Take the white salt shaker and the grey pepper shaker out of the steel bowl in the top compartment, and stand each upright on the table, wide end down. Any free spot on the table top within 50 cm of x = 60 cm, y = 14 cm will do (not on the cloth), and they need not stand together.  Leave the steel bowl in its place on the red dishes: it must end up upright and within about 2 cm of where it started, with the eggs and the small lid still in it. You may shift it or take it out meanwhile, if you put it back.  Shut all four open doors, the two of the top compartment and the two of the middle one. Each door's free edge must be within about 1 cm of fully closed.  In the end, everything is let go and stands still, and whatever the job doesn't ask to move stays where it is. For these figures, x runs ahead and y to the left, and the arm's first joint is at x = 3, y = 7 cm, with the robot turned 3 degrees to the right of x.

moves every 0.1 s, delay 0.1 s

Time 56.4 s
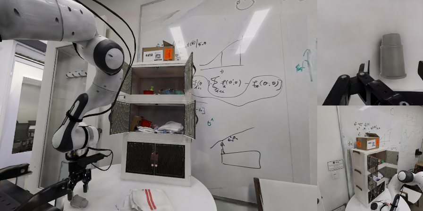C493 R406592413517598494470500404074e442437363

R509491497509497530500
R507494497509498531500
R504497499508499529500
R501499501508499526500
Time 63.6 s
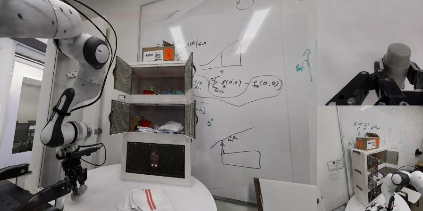C493 R410587411545589491481500402035e421428371

R503506502495499467490
R503511501494500468490
R503517500494500468490
R504520500493500467490
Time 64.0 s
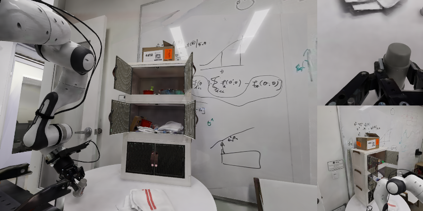C493 R411581412576564488484501401035e401435376

R504532500494501473490
R503542499496501479490
R504544499496502487490
R507542498496502491490
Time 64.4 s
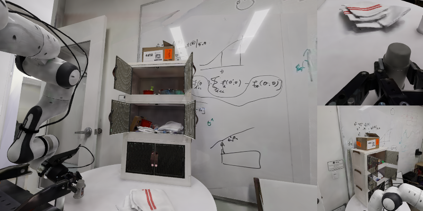C493 R410584412591541487485502401035e386451377

R508532498497502495490
R508524499497502498490
R506517498497502499490
R505514497497501500490e496515497
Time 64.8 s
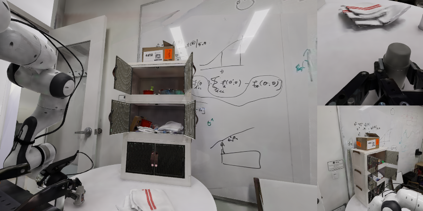C493 R410589412593535486484503401035e383461376

R505513496497501500490
R504514495497500500490
R503514496497499500537
R502512497498500501537
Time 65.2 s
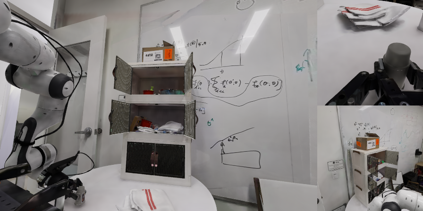C493 R411590412593534485483501401035e382462376

R501509499499500501537
R500504501500500501529
R500501502500500501519
R499499502500500501510
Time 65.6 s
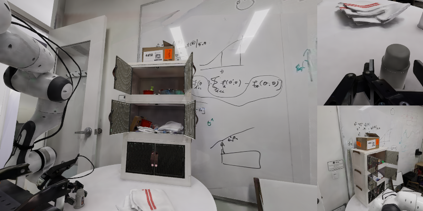C493 R412593411593534484483500401062e382465375

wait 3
R500498499
R500498499
R501498499
R501498499
R501498499
R500498499
R500498499
R500498499
R500498499
hold
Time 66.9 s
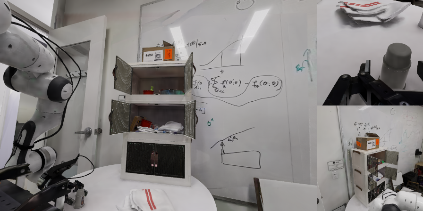C493 R412593412593534484483499401072e382465375

hold
hold
hold
hold
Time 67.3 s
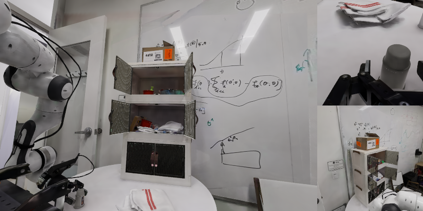C493 R411592412593534484484499401072e382464375

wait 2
R497485500501500504500
R494470501502500507500
R492444502506500510515
R490422502509500512515
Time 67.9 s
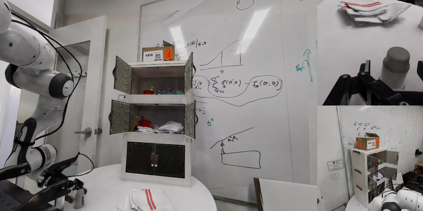C493 R411590412592537485484500401073e383459376

R493409503517499508513
R498404502524498503500
R502407502530496498500
R503413502533494495500
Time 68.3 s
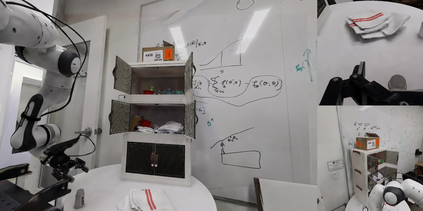C493 R409570415589544489482511402087e387437376

R502418504534493493500
R502420508535493493500
R501419512535493492500
R501416515536493491500e487444463
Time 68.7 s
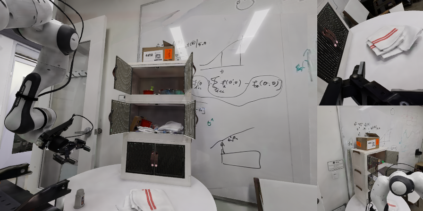C493 R411544415592539506487546412087e386413368

R502411518537493492500e488445460
R501407520537492492500
R500403524537490495500
R500400526536489497500
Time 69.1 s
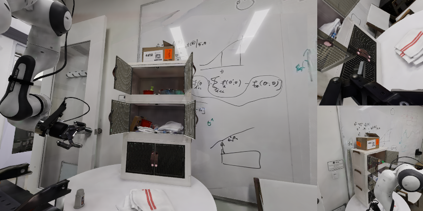C493 R412522418594528521493574433087e384398358

R501398527536488498500
R501396527536488499500
R501396527536487499500
R499396527536487500500
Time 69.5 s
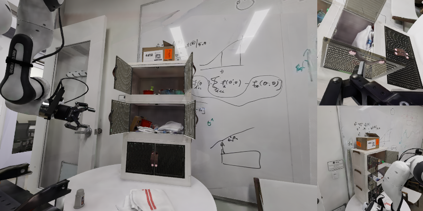C493 R414496425592518536497592461087e386384343

R506404535533488500500
R512412543530489500500
R526438558521491500500
R537462570513494500500
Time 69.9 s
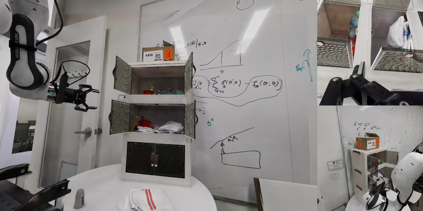C493 R417470432588505548499600491087e389375329

R541481556507495500500
R540490540504497499500
R541495523503496499500
R543496514503496498500
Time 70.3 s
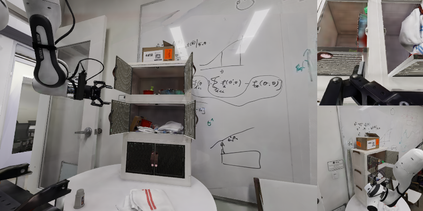C493 R432464442587503550498600498087e393374328

R548495511502495498500
R553493509502495498500
R555490514502494498500
R555487518502494498500
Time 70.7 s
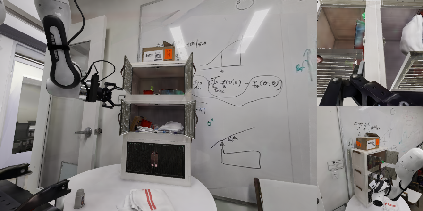C493 R449467441586503551498600498087e397374328

R553486526502494498500
R552486533502494498500
R549486545503494498500
R548487555503494497500
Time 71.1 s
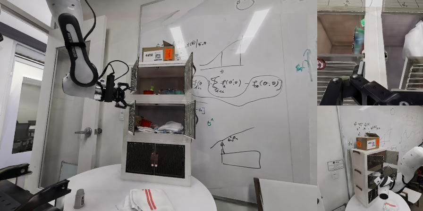C493 R466466442585503553497600498087e402374328

R544491565502494497500
R541496573502494497500
R533498574501494496500
R526499572501494496500
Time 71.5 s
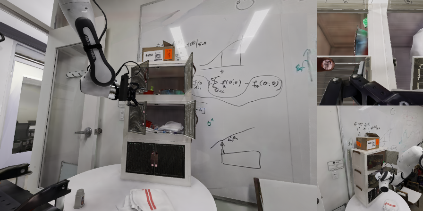C493 R480463451584504555496600499087e406377333

R519500567501495496500
R514499563501495496500
R510498556500495496500
R508497549500496496500
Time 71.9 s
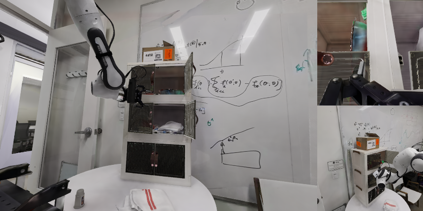C493 R485464462583503556496600500087e409382341

R505496539499496495500
R503496532499496495500
R502496527499497495500
R501496524499497496500
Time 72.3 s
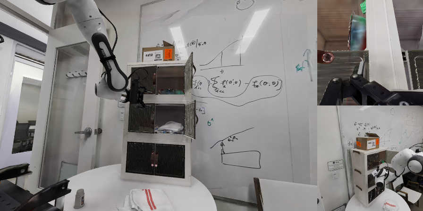C493 R487464468582503557496600501087e410385345

R501496523499497496500
R500496522499497496500
R500495520500497496500
R500495516501498497500
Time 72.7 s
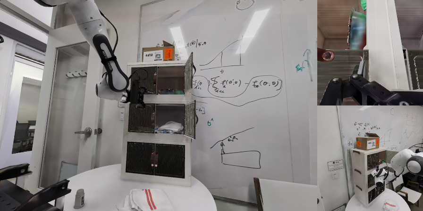C493 R487465470582503558497600499087e411386346

R500496511
R500496505
R499496505
R499496505
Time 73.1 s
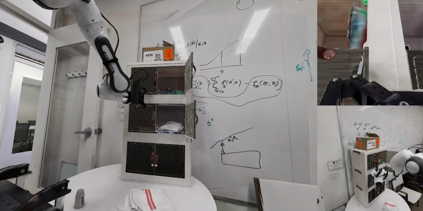C493 R487465473581501559499600499088e411387347

R500496505
R499496505
R499496505
R499496505
R499496505
R499496505
R499496505
R501495500501503505500
R502495496500506512500
R505494489500512522500
R506491482499516529500
R500500500500500500500
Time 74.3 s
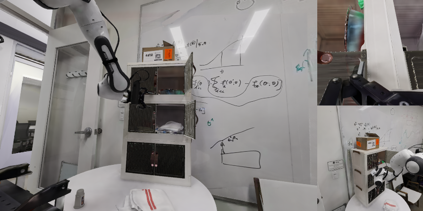C493 R488465473582505557494600499087e412387347

R500500500500500500500
R497500500500498498500
R497500500
R496500500
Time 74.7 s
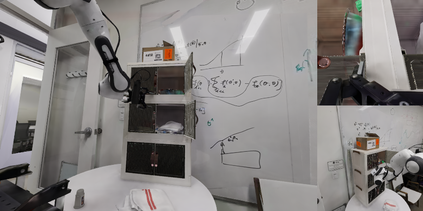C493 R489466472583507556493600498087e412387347

R496500500
R493497489
R490493477
R491493472502504506500
R493491466502509514500
R495490462503515523500
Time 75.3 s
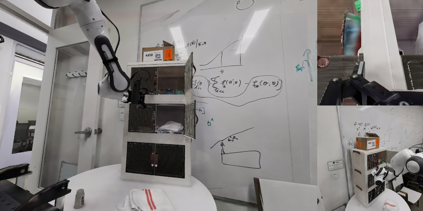C493 R489466471583509555491600497087e412386346

R496489459502518529500
R497489457502520533500
R498490458501521534500
R499493458501521535500
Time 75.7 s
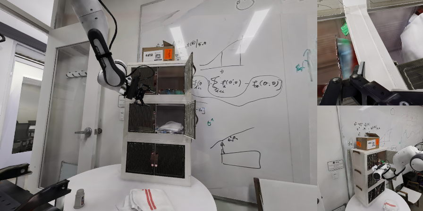C493 R489466464586528543468595502087e412383341

R500496460501521534500
R503505456501521535500
R505513451501520535500
R509523445501519536500
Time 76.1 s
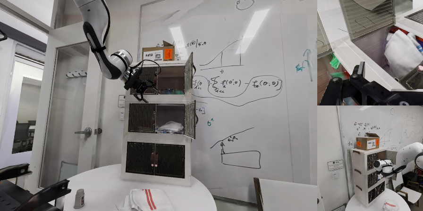C493 R491464455579557525439578514087e413379335

R512529440502519536500
R512534436502518536500
R510536433501518537500
R506537432501518537500
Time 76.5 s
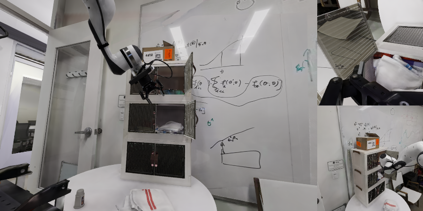C493 R499473440554583512418548531087e418379331

R504536433501518537500
R505532434502517538500
R507528438504516538500
R520511447512512535500
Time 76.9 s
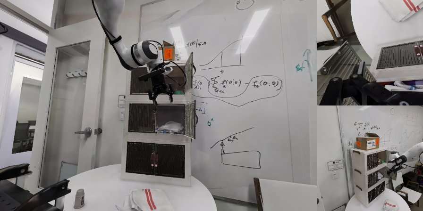C493 R506481424527596509413520545087e423379328

R532494456520510532500
R541478464526507529500
R545468469530505527500
R545465477532504526500
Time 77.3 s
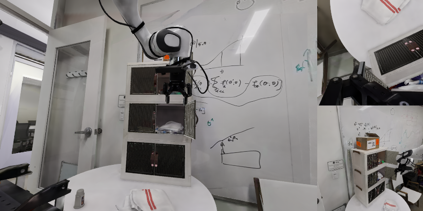C493 R521481406497596528419481556087e432380322

R544466485533504526500
R538474500532505528500
R534481513531506530500
R529488525529506531500
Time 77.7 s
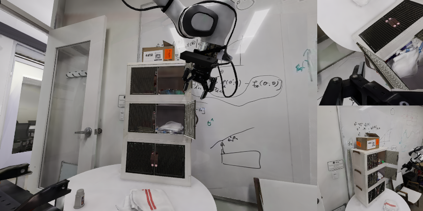C493 R538470397481579558432447550087e444386315

R527491532529506532500
R527491534528507533500
R527489533528507534500
R528486531528507535500
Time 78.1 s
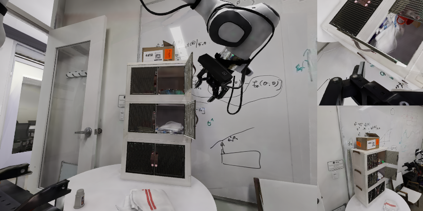C493 R549469402470553579454419536087e460401312

R528484529528507535500
R523484539527505534500
R516484548526504532500
R498486559519501524500
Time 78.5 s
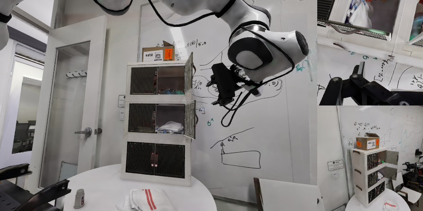C493 R560467409469520593482403515087e471419311

R483488565512497517500
R476489559506496511500
R476488552502496508500
R481489537501497506500
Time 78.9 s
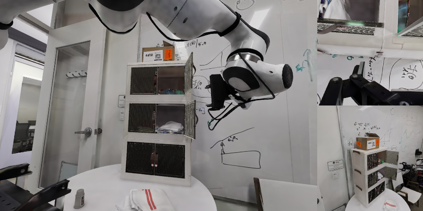C493 R560466421469503595495400502087e474431314

R486491523500497506500
R489494513500498506500
R490496510500498506500
R489497510500498506500
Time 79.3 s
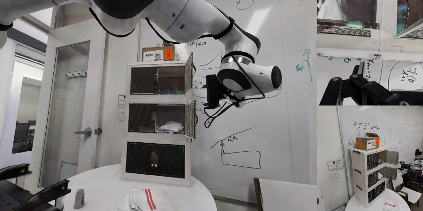C493 R558464428468503595495400501087e474432317

R489497511500498506500
R488497511500498505500
R490498508500498503500
R492499504
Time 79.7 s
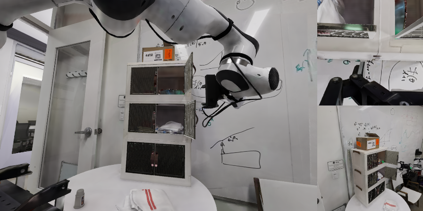C493 R557464430467501594499400501087e474432318

R496500499
R498501496
R499501495
R498500496
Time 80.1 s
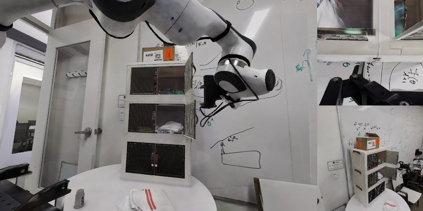C493 R556464431467501594501400501087e473432319

R498499497
R498498498
R498498498
R498498499
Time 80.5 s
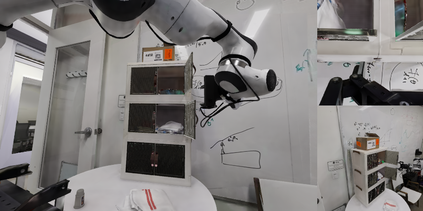C493 R556464430466501594501400501087e473432319

R498498499
hold
hold
hold
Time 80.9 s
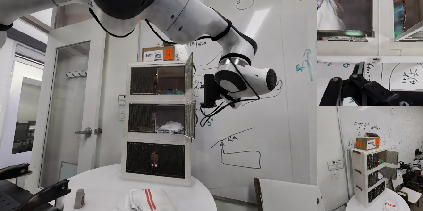C493 R555464430466501594501400501087e473431318

hold
hold
hold
hold
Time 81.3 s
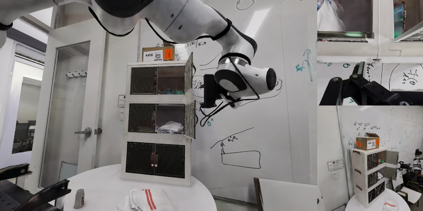C493 R555464430466501594501400501087e473431318

hold
hold
R490500501
R478500501500499500500
R459500502
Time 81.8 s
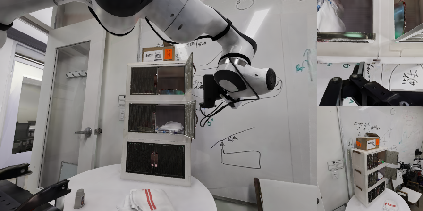C493 R554464430466501594500400501087e473429318

R445498502500498500500
R435497504499498501500
R430498506498498501500
R429498512
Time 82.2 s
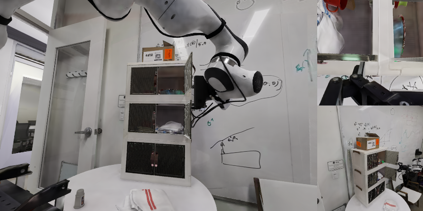C493 R543464431462499593500400499087e470420316

R430499518498499500500
R434499526498498499500
R438499533498498499500
R447498542498498499500
